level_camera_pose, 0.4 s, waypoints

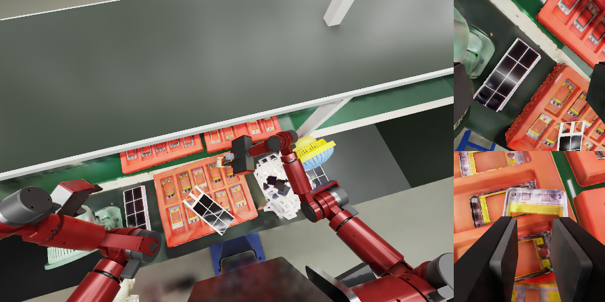R 3 781 206, -59 81 -2, -4 -1 100, 21. L -460 605 29, -8 96 26, 57 -17 81, 78. Camera 904, 0 95 31, 100 0 0
R501695301441581498496499600021 L385651257492596526557483581078

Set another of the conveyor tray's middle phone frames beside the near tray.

R504701284447579469451502587028
